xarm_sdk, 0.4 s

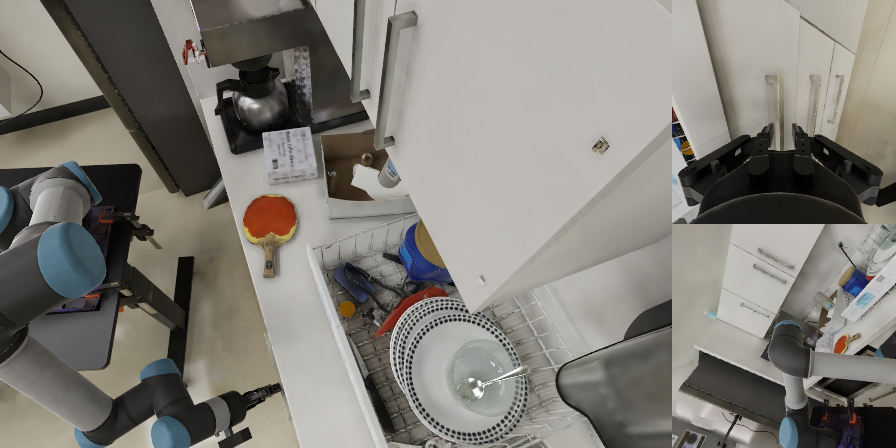R 574 -382 -96, 63 33 -70, -68 -19 -71, 31. Camera 730 -513 1076, 4 45 -89, 100 -7 0
arm.set_servo_cartesian([574.3, -382.3, -96.2, -134.9, 5.9, -68.6])
arm.set_gripper_position(305)

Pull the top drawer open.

arm.set_servo_cartesian([591.5, -372.8, -113.5, -134.8, 5.9, -68.5])
arm.set_gripper_position(304)
